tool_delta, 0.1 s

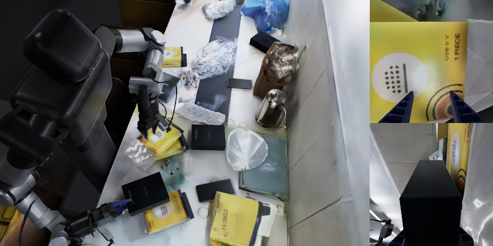R -223 1061 302, 93 1 38, 0 100 -1, 50. L -162 1030 608, 0 97 -26, -64 -20 -74, 45. Camera 1159, 0 84 55, 100 0 0

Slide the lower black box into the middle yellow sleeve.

R470500489499485500457 L500500500500500500500
